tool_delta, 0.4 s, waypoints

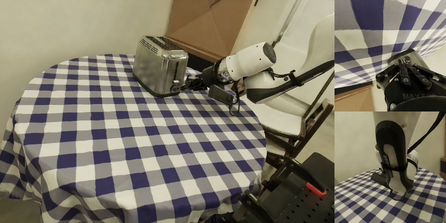R 147 370 727, -60 72 37, -78 -41 -47, 0. Camera 426, 12 56 82, 98 -22 0

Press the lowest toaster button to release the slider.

R504497512501501497500
